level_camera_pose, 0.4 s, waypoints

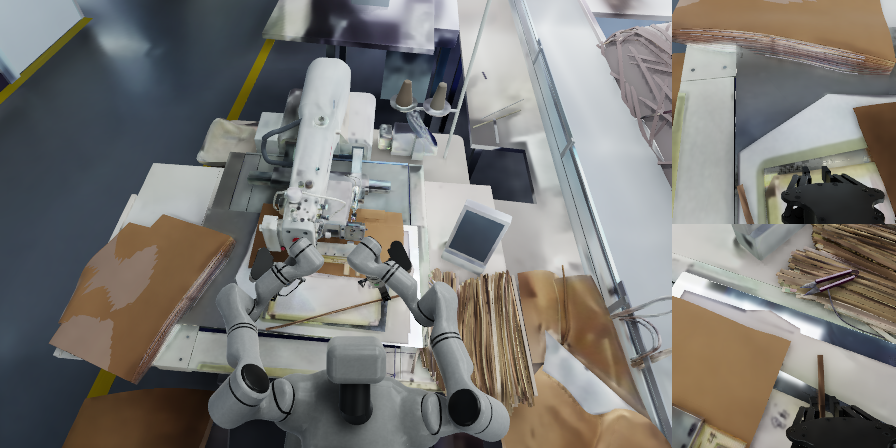R 175 1168 527, 26 96 8, 31 -1 -95, 20. L -196 1159 527, -39 92 8, 19 0 98, 21. Camera 1201, 1 82 57, 100 -1 0
R544792382526596508531499405020 L451790382461592508519500598021

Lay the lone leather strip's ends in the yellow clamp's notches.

R545792381526596507526500403021 L451790382461592506514499599021
